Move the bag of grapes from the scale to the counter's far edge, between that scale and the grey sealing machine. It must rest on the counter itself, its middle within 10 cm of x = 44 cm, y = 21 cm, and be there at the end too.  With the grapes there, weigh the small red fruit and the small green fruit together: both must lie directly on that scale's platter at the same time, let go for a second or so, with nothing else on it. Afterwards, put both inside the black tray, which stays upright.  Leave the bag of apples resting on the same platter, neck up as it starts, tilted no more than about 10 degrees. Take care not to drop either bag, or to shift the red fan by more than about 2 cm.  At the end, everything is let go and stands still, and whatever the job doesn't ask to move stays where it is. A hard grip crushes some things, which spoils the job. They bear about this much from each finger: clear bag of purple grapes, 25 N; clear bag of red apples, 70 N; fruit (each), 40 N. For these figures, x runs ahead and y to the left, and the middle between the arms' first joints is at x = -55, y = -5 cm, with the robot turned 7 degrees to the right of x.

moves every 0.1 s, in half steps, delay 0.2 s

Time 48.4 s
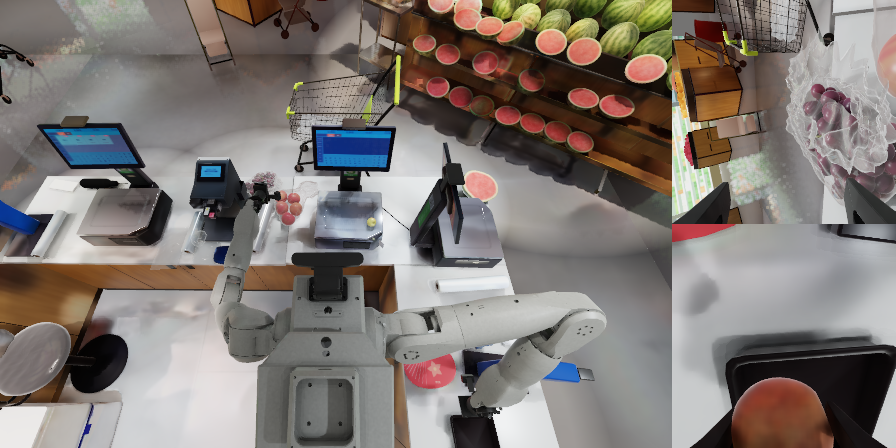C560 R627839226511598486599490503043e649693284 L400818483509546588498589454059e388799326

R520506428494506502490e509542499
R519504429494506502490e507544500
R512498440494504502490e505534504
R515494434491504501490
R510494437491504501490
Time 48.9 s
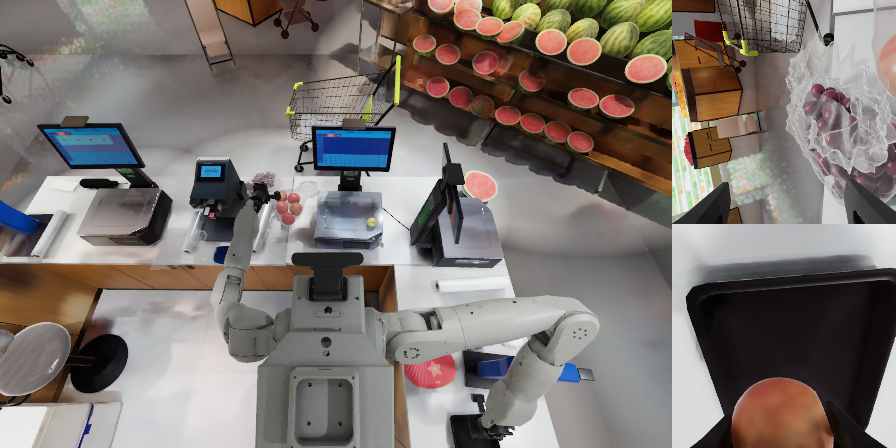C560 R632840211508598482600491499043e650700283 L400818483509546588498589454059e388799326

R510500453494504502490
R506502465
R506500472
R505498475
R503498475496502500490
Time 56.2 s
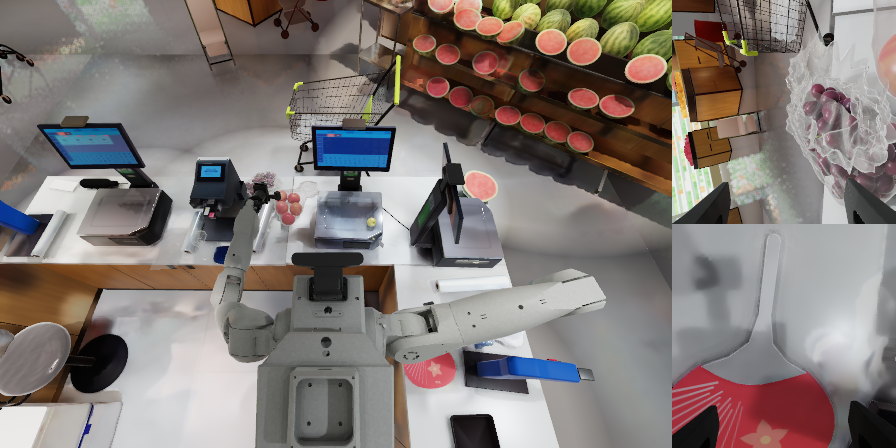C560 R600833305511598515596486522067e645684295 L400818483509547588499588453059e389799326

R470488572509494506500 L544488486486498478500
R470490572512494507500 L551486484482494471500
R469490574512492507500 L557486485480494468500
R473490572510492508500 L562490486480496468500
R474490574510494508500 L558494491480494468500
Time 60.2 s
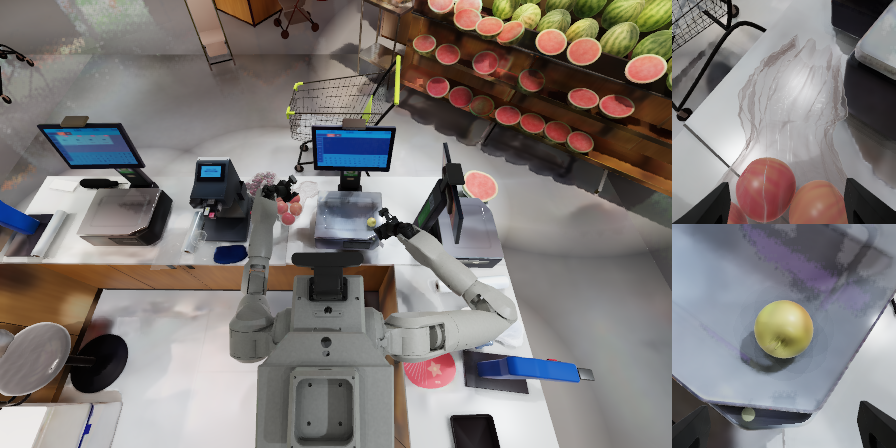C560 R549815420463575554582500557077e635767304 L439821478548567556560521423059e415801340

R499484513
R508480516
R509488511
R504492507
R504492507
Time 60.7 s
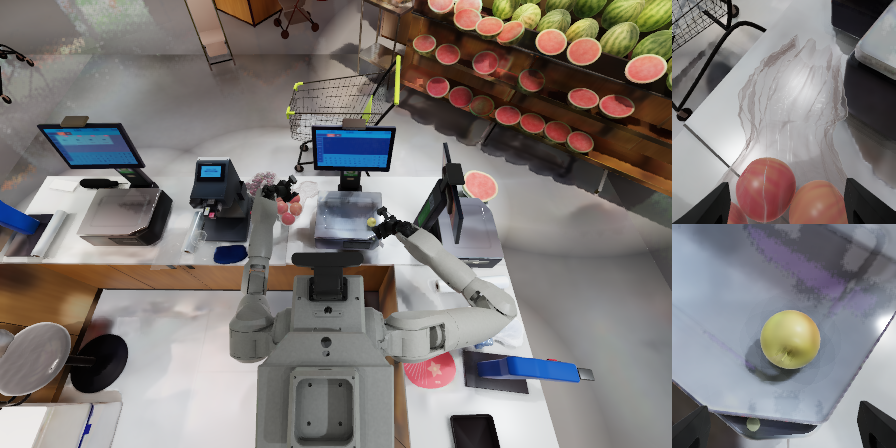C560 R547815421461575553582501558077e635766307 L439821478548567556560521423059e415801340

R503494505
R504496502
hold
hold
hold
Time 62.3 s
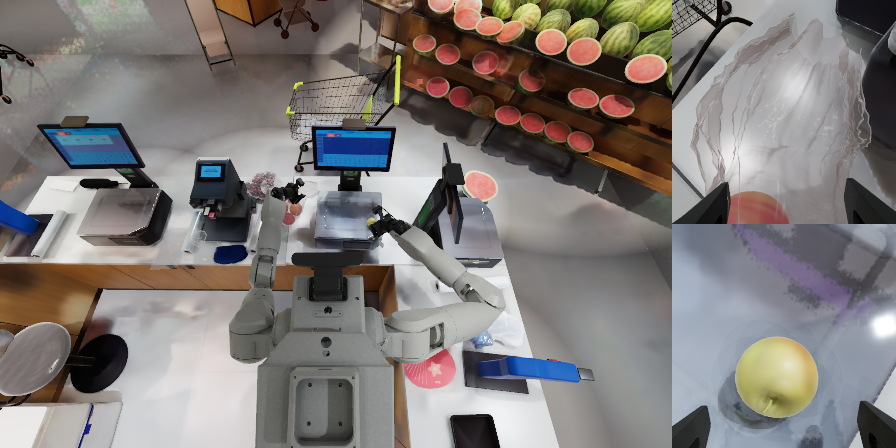C560 R544825430463575555582499557077e630771314 L447839487550567555561518423059e424796349

R485514507 L515520519
R489512509e496496517 L514518517
R489508505e498490515 L514512510
R493500507 L514510510500502500495
R498498511 L508512509500500500495
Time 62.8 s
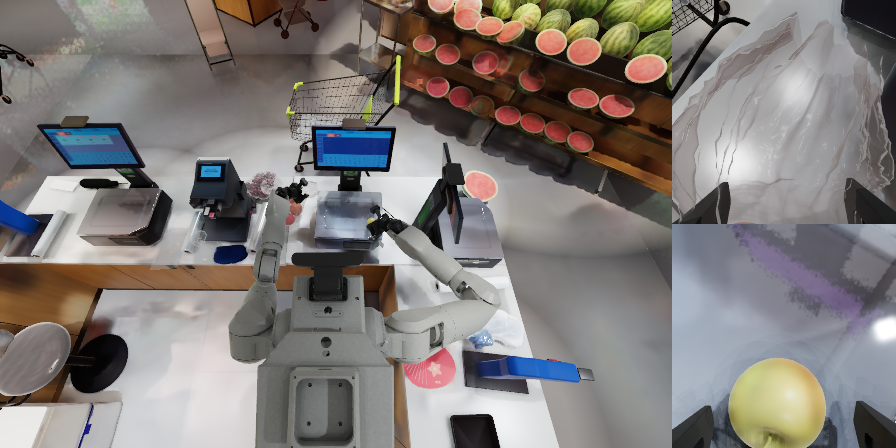C560 R541829431462575554582500558073e628772317 L451844491550567555561518423059e429792354

R495502508 L506510510
R493504504 L508510509
R489504502 L507508507
R490504504e500492512 L504506507
R490504504e501490513 L505506508
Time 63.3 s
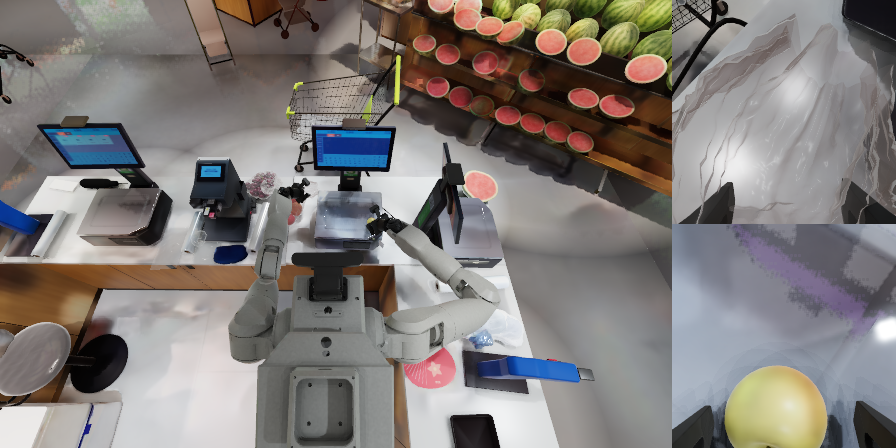C560 R541829433462575554582500557073e627772318 L453846493550567555561517423055e431789357

R496498505500500500492 L503506505501502502492
R500494507502500499492 L502502503501502502492
R499496503500500500485 L501500502500500500485
R498500501500500500485 L500502500500500500485
R497500499500500500485 L501502497500500500485
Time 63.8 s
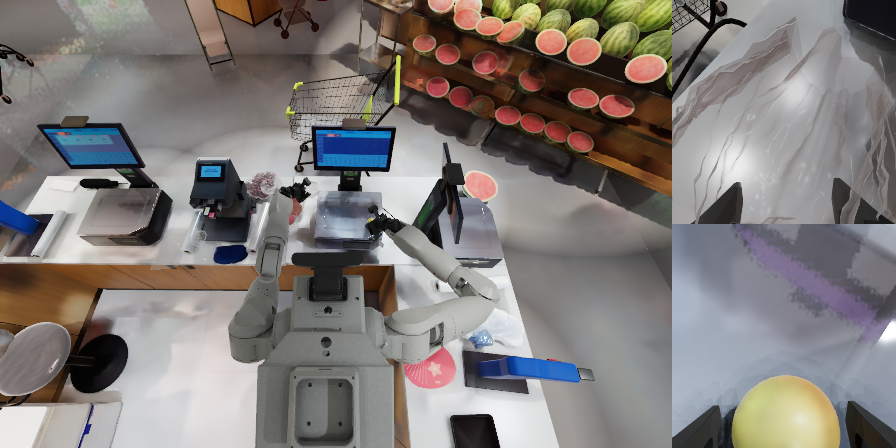C560 R539830433462575554582500558062e627771320 L454847494550567555560518422044e432787359

R497500499498500501485 L503502498499500498485
R499502498498500501485 L503502498499500498485
R500500500501500502485 L503500498499500498492
R500500500500500500492 L503500498499500498492
R500500500500500500492 L502500499500500500492
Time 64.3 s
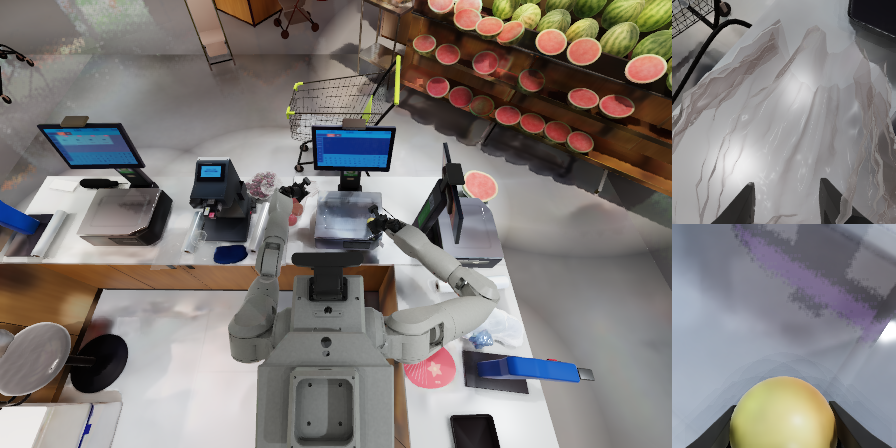C560 R539830433462575554582500558046e627771320 L453847495550567555560520422033e432787359

R500500500500500500492
hold
L501504497
hold
hold
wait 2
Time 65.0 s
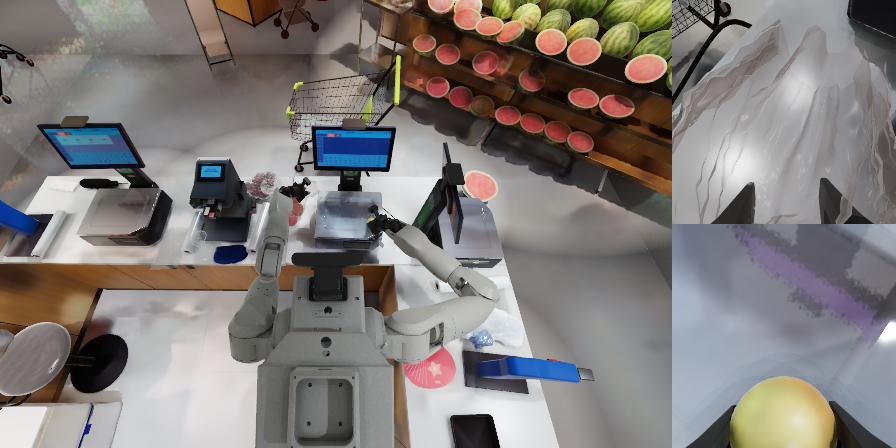C560 R539830433462575554582500558046e627770320 L453847495550567555560519423033e431788358

R504482495 L498482497506500491490
R510464489 L496464490511500484490
R520450475 L492456484515500479490
R530446465499502498490 L489454483516500480490
R539464449496504498490 L488448474518500479490
R541484438495504496490 L490444469518502479490
R543504430494504494490 L489442464519502478490
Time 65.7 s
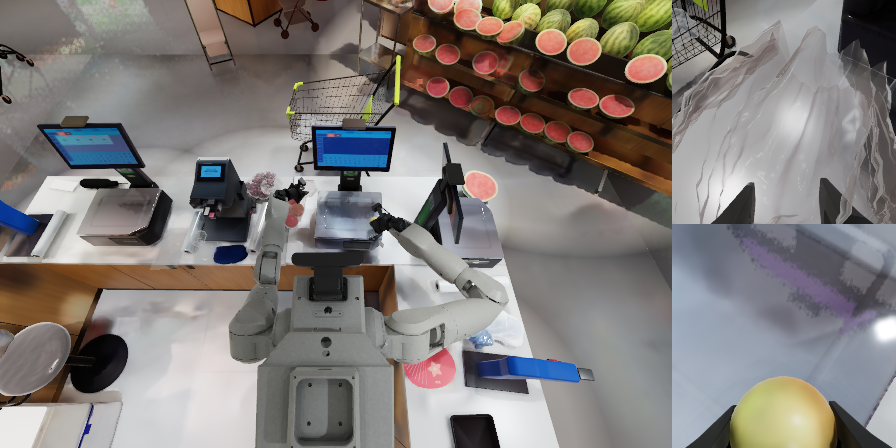C560 R543820429462575555582500557046e632765316 L452839491559554560564516424033e429795350

R540510429492504495490 L487444461519500481490
R540510429492504495490 L487436458519500481490
R541506434495504496490 L489432457520500480490
R541504434495506496490 L490426462518500484490
R541506434492506495490 L490418466519500488490
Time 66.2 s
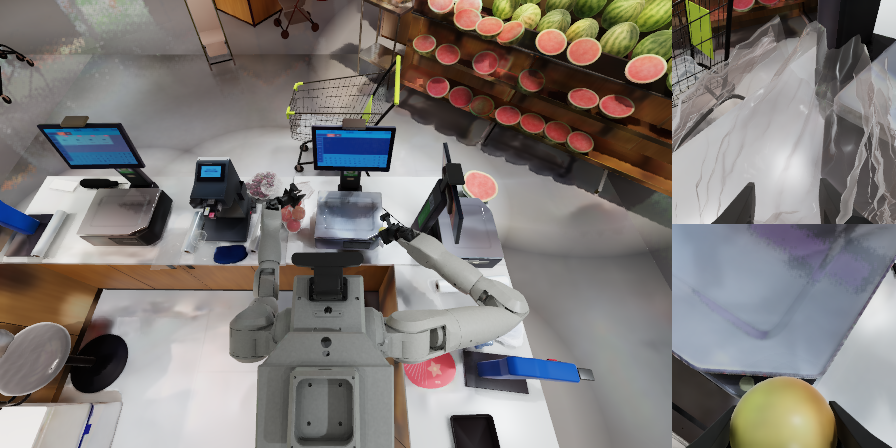C560 R553820413467579552585501553046e641756305 L449829479568534565566511426033e428806336

R537506431492504495490 L488408474515500493490
R535506432494504494490 L487396480514500496490
R521506455495504496490 L491408496513500499490
R518506462495504496490 L489394502516506499490
R516506459496504498490 L485382502514512500490
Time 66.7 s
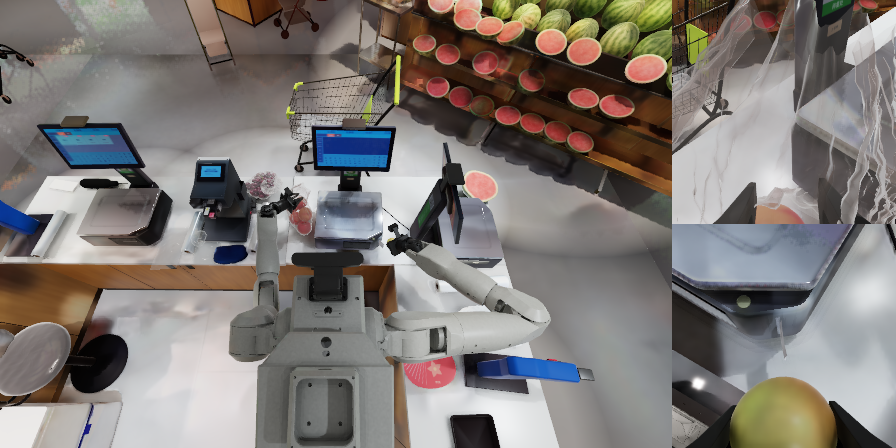C560 R562821398472583549587500549046e647744295 L449820468571528565566507425032e427811327

R518504450494502499490 L480372499514516500490
R526508448494504494490 L484360505518518498490
R525508446494504494490 L493358507518524498490
R516506451493502497490 L497374507515524498490e456462550
R523508447492504495490 L496376509515526498490e457456556
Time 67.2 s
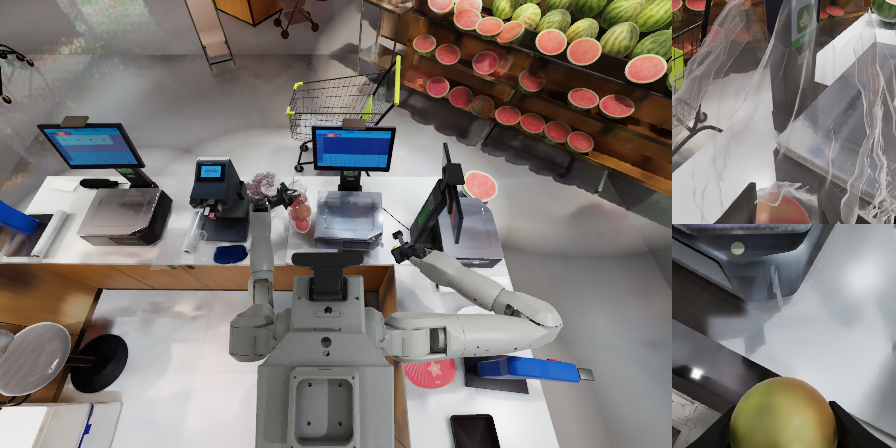C560 R567822388477585547589498546046e649736290 L447805464580527554554507416032e421809329

R527508438494506494490 L493380507513530499490
R519504455495504496490 L489402509513520499490
R520506449492504495490 L499394513514518496490
R522506441494506494490 L513392506512528497490
R527508428491506494490 L536396496510530496490
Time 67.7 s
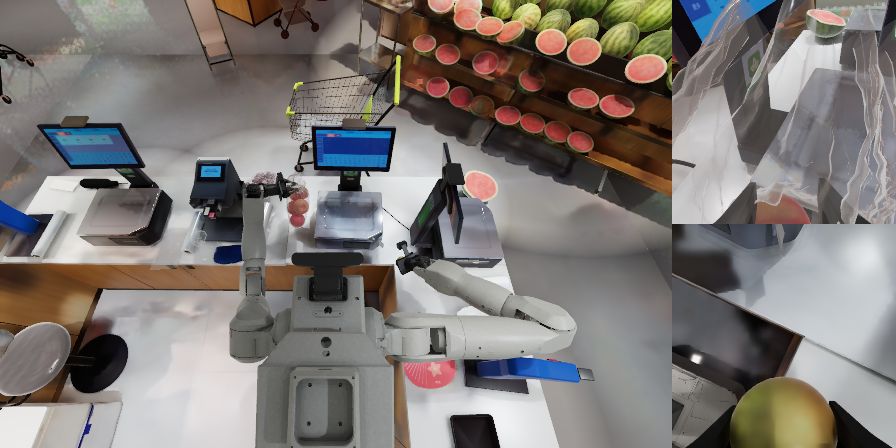C560 R572824376481588543590498543046e651726284 L449789462591526533532508406032e414801340

R531512423488506493490 L547396503514518496490e483460540
R530508428491506494490 L558418506513506494490e487478520
R527508428491506494490 L562440496511504495490
R527508428491508494490 L561454495510500496490
R526510426490508492490 L569458496510498496490
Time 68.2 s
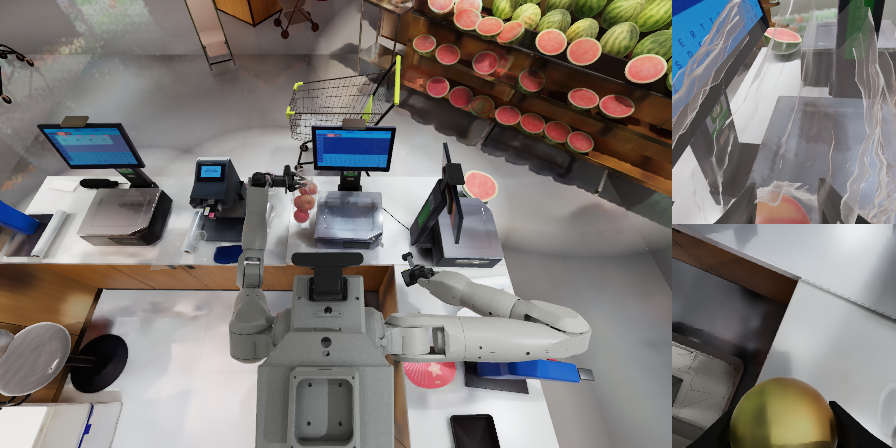C560 R578826360488592538592496538046e652715279 L461778459596525515514508401032e412795347

R525510427490506492490 L574454493510498496490e517504501
R526508429491506494490 L574450493510500494490e517502504
R527508428491506494490 L568448492510500494490
R527508428490506492490 L564448497511498495490
R526508429491506494490e492454503 L571450495511498495490
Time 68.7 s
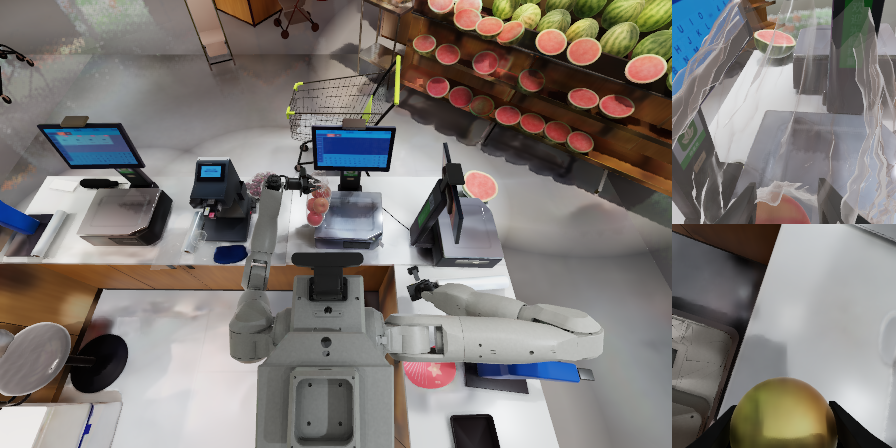C560 R585828343496595531594493533046e651705275 L479779456596526515513507401032e417798345

R526508429491506494490e493454504 L574450493510500494490
R529510420490508492490 L565454494510500494490
R528510418488508493490 L554460499511500495490
R524508426490506495490 L533472503511498495490
R527506431491506494490 L520480506511498495490
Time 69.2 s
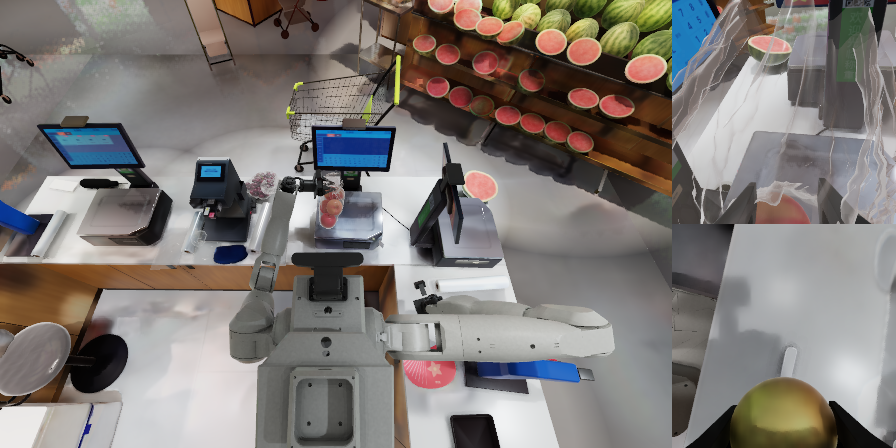C560 R592831325504597524596490527046e649695274 L496779453596526515513507401032e425800344

R527506431491506494490 L513488509511498495490
R525506427491506494490 L511492510510498496490
R526506429491506494490 L514494510510498496490
R526506429490506495490 L518506510507496500490
R526506429491506496490 L525514510506496506490
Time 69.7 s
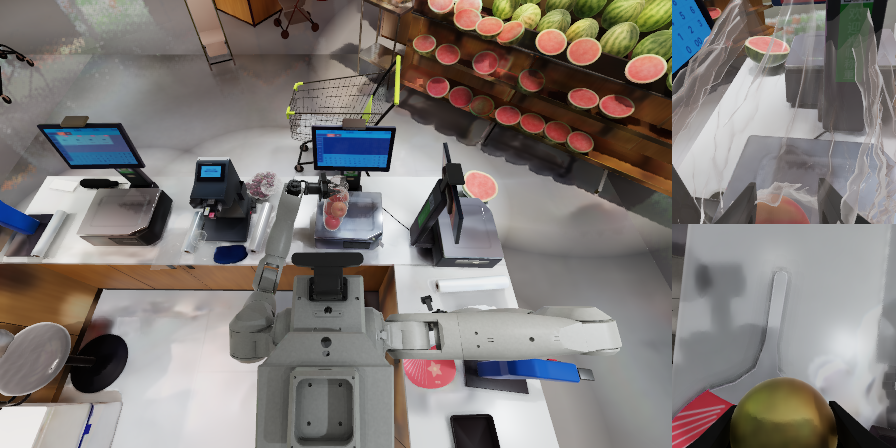C560 R599833308510598516596487523046e648689273 L500783452596524515513509401032e428801343

R529506430492506495490 L531522511506496510490
R529506430492506495490 L534522509506498513490
R529506430491506496490e496484517 L533524510504496514490
R529506430491506496490e496486517 L534526512504496517490
R531506423491506496490 L535532511505496518490
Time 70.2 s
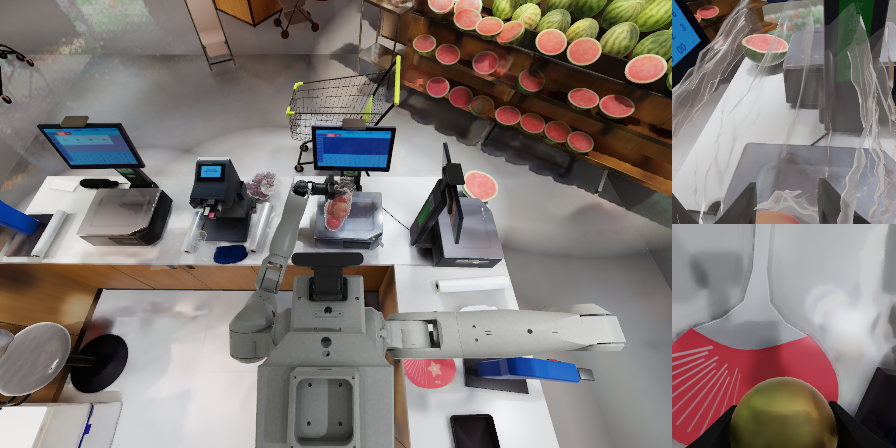C560 R604834291513599509597485519046e647685274 L509784452595527515512512401032e430801343

R531506426491508496490 L540538510505496518490
R530504428490508499490 L540544510503496519490
R527504431491506501490 L535546511504496521490
R530504428492506498490 L531546511504496521490
R530504428492506498490 L527548513503496519490
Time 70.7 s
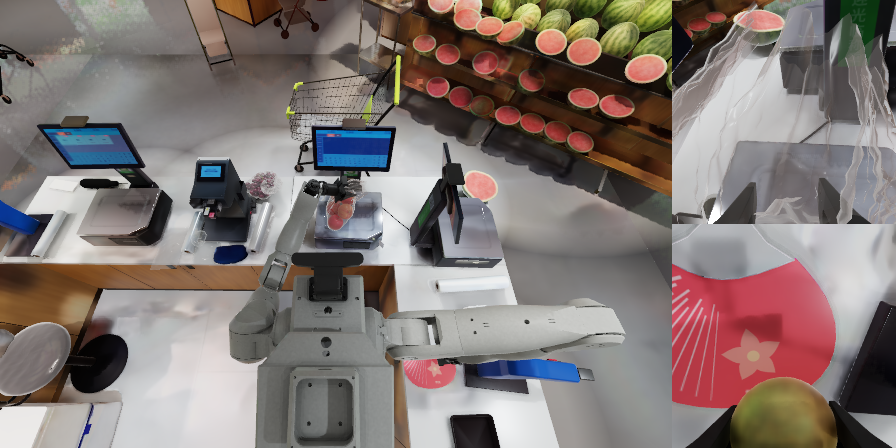C560 R611836273515599501598485514046e646683276 L520789451591539515510514402032e434799346

R526504429491506501490e501504528 L527550513503496519490
R526504429491506501490e503508534 L525548513503494519490
R527504419491506501490 L520548513503494519490
R528504411489508502490 L514544515503494519490
R525504417490508504490 L512542516503496519490
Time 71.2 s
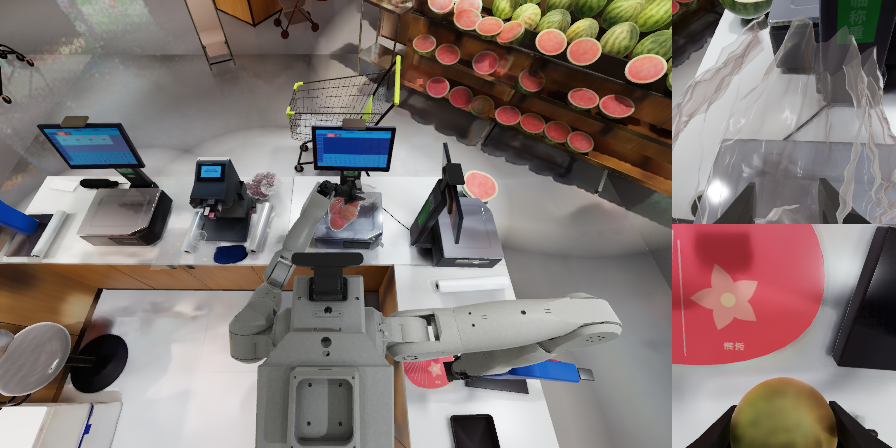C560 R618837258515599495598485509046e646682280 L531796450585550515507516402032e439797348

R524506430492506503490e506520525 L510540515502496518490
R524506430492506503490e507526529 L507538515502496518490
R523504417490508504490e507530526 L504536514504496517490
R528502403488508503490 L501534513504496517490
R529500408488508503490 L499528513503496512490
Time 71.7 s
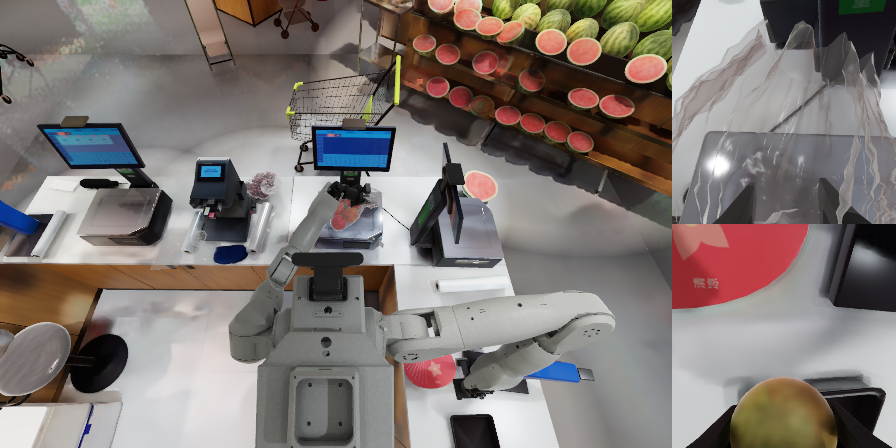C560 R624838242512599489599489504046e647686283 L538803450578561515505517402032e442795351

R524504426490508504490 L495524515504496510490
R522506434492506503490e509534511 L490520514503496508490e487494509
R519504440494504502490e509536513 L486514516503496505490e484494508
R513500442494504502490e508532512 L482508516
R513498439492504503490 L482506516
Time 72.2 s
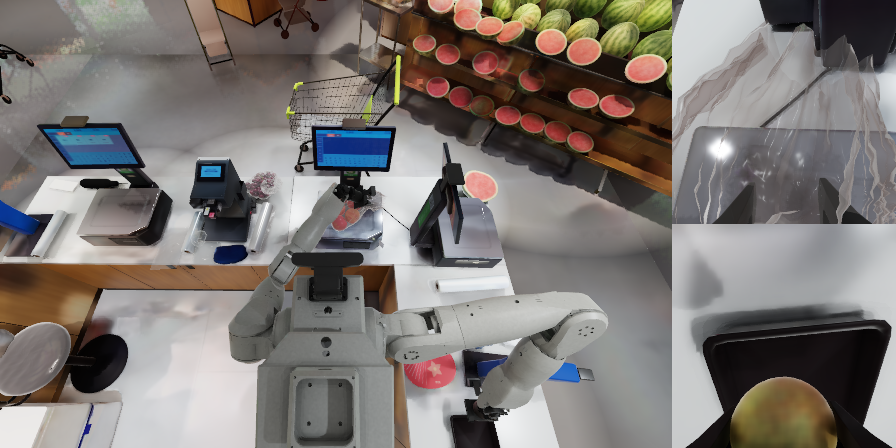C560 R631839224509598481600491499046e649692284 L540808450573566515504518402032e443794352

R508496450492504503490 L482506516
R508500469 L484508515
R505500478498504501490 L484506512
R503502479e503516508 L488506510
R505498478e504516510 L491504508
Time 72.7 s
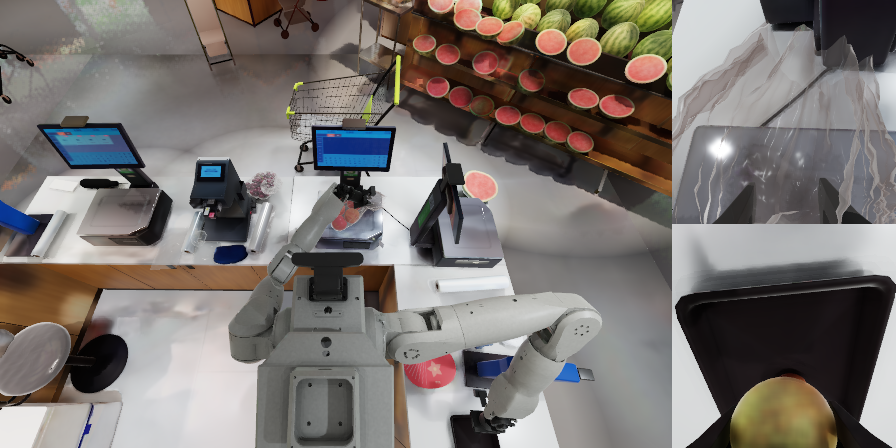C560 R634840214507597477600492497046e650696285 L540808450573566515505518402032e442794352

R502496477 L496502505
R501496476496502500490
R502498477
R503498482
R500498486 Le492496505
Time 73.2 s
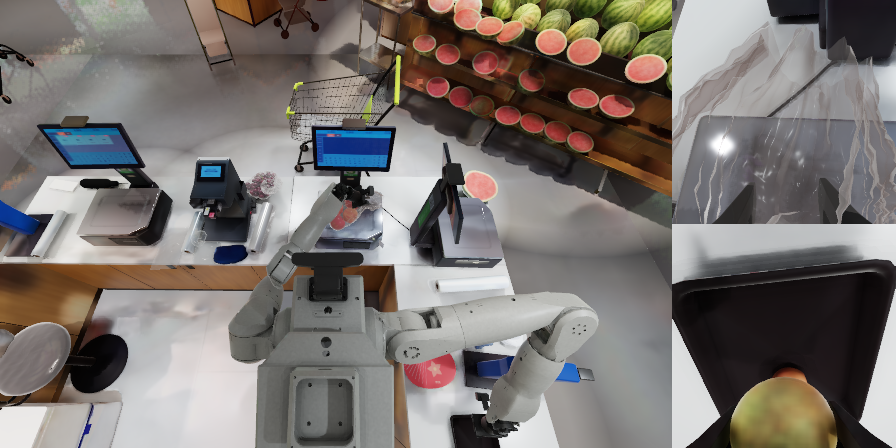C560 R635840211506597476600493496046e650699285 L538809451573567516506518402032e442794352

R499498491 Le492496505
R498498494
R500498496
R497498495
R498498497
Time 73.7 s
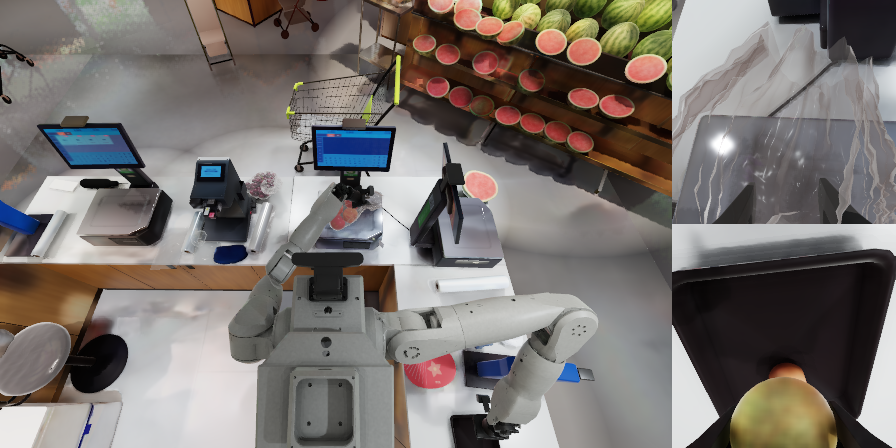C560 R635840210506597476600493496046e650699285 L538809452573567517506518402032e441793353

R500498496
R498498497
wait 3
R501520490 L500498500500500500531
R503540482 L500498500500500500531
R503560475 L497492495497500499521
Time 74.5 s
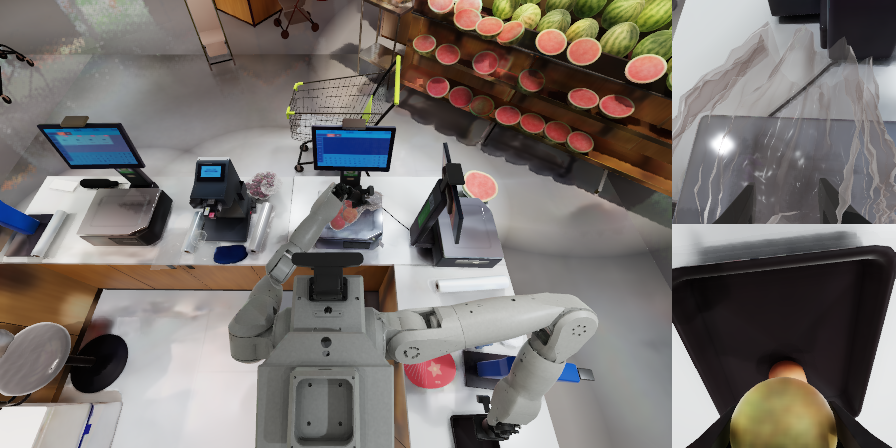C560 R635840209506597475600493496046e650700284 L538809452572567517506519402037e441793353

R500568474 L498482489
R500572478 L482468487
R499574484 L469452484
R499566491 L459444484
R500558496 L456446483
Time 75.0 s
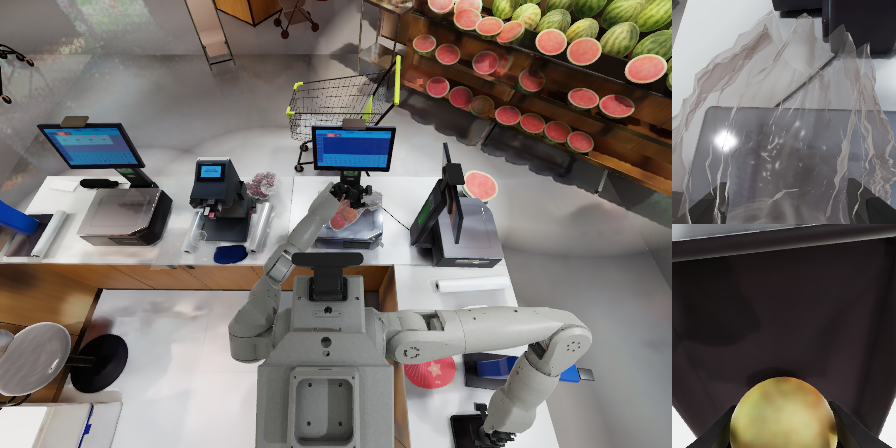C560 R636853202506597475600493495046e651711276 L534806452572567518506519402061e438793353

R497544499 L459446476
R499534503 L463446472
R500520504 L465448468
R502512506 L464450466
R502506506500500500523 L466452465
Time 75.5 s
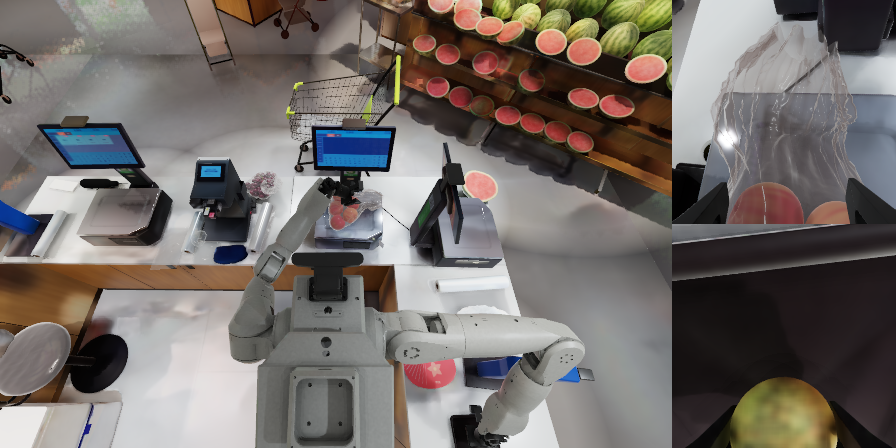C560 R636864200506597475600493495046e651720270 L523793448572567518507519402061e427793353

R500504504500500500523 L467452464
R500480512500500500516 L480466472
R500454519 L491480482
R502434522 L501490487
R510426520 L507496488
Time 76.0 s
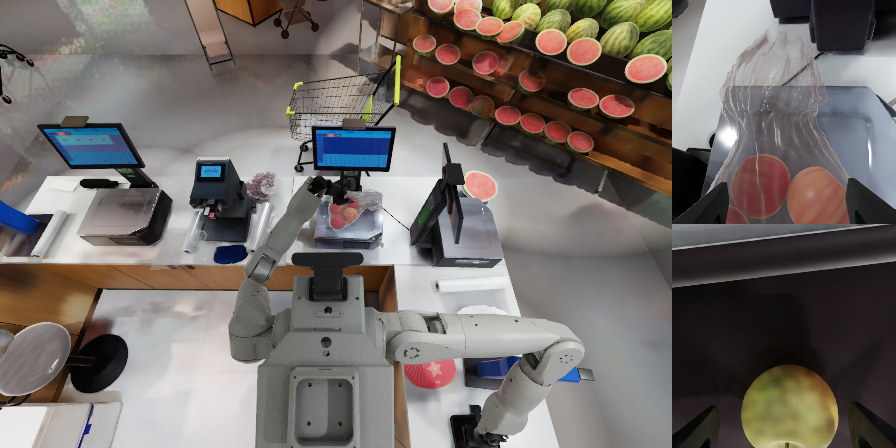C560 R635863201505597475600493495067e651719271 L514783442572567519507520402061e419792352

R509430513 L508498490
R504454510 L508496490
R502466511 L508498490
R500468512 L508498490
R496468509 L505498492
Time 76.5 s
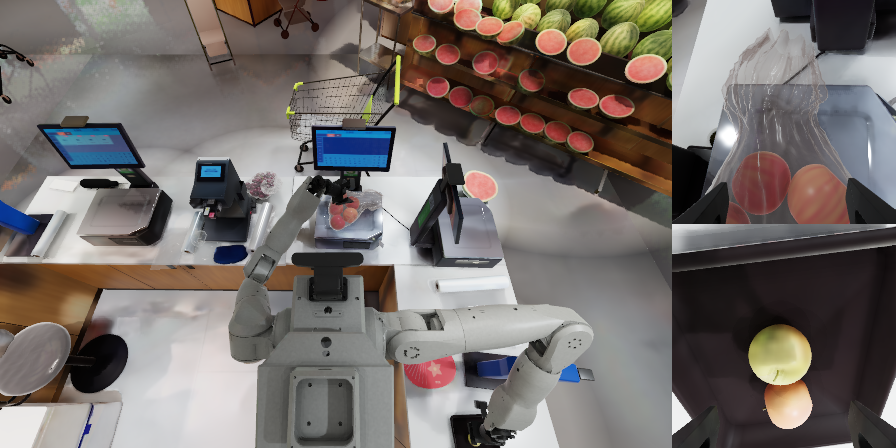C560 R636849205506597475600493495067e651708279 L514783442572567519507520402061e419792352

R506470506 L504498495e511506495
R506476506 L503498498e514508496
R500480504 L504500500
R499482506
R499482506
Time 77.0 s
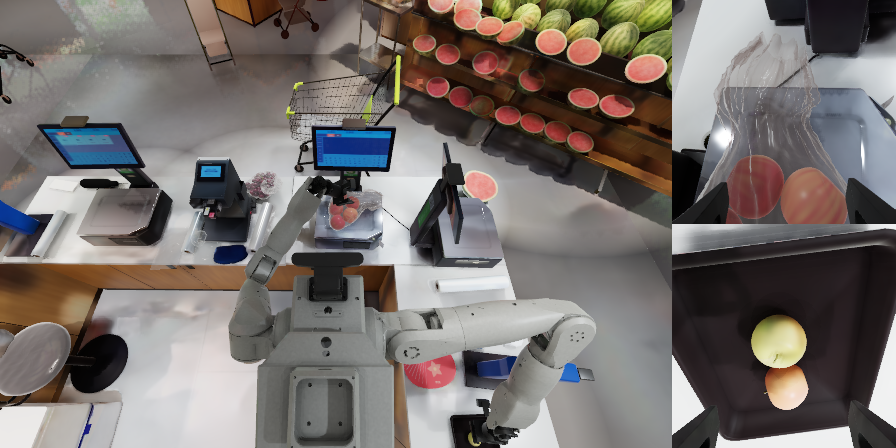C560 R636843206506597475600492495067e651703282 L515783441572567517506518402061e420793351

R500482504 L497500502
R500486504
R501490502
R499496503
hold
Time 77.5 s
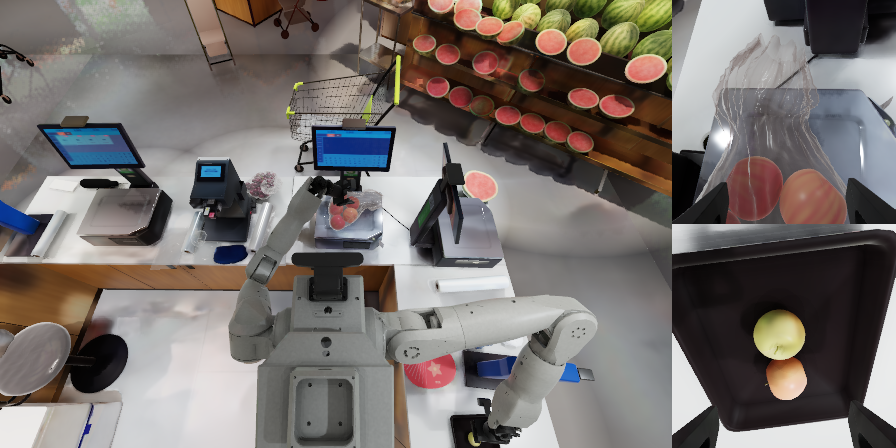C560 R636840207506597475600492495067e650701284 L515783441572567517506518402061e420793351

hold
hold
hold
hold
hold
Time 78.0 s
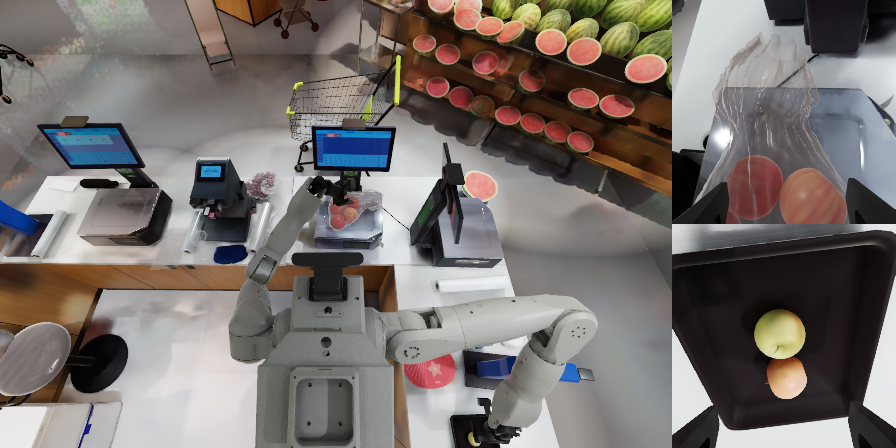C560 R636840207506597475600493495067e650700284 L515783441572567517506518402061e420793351

hold
hold
hold
hold
hold
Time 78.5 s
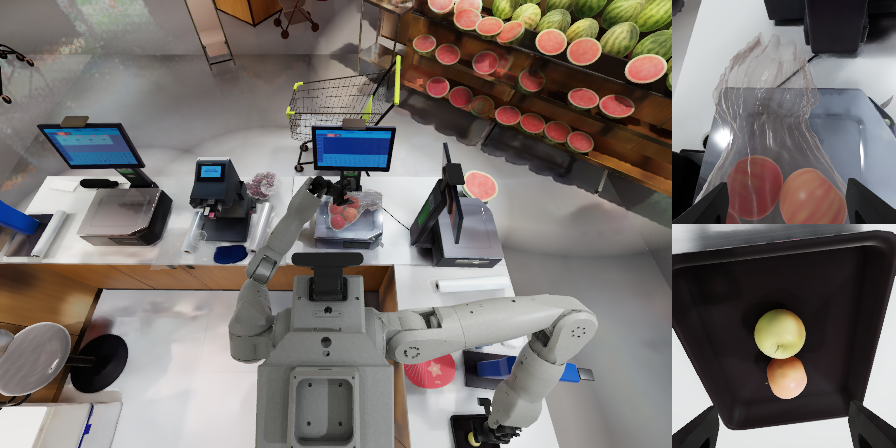C560 R636840207506597475600493495067e650700284 L515783441572567517506518402061e420793351

hold
hold
hold
hold
hold
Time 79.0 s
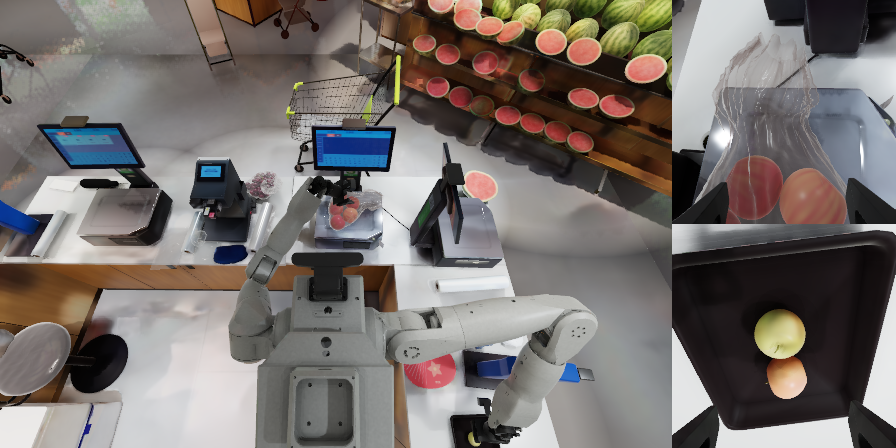C560 R636840207506597475600493495067e650700284 L515783441572567517506518402061e420793351

done
